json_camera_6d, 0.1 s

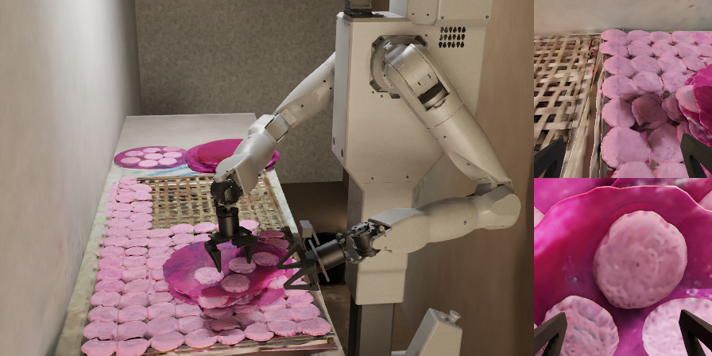R -91 236 1756, 11 97 23, -87 21 -44, 89. L 43 228 1504, -91 40 0, -15 -34 93, 89. Camera 909, 0 -94 -34
{"right": {"position": [-0.091, 0.236, 1.756], "rotation": [0.475, 0.153, -0.866, -0.873, 0.205, -0.442], "gripper": 0.089}, "left": {"position": [0.043, 0.228, 1.504], "rotation": [-0.377, -0.849, -0.369, -0.147, -0.338, 0.929], "gripper": 0.089}}

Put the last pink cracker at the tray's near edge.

{"right": {"position": [-0.087, 0.244, 1.742], "rotation": [0.452, 0.154, -0.879, -0.884, 0.207, -0.419], "gripper": 0.090}, "left": {"position": [0.043, 0.228, 1.503], "rotation": [-0.377, -0.849, -0.369, -0.147, -0.338, 0.929], "gripper": 0.089}}
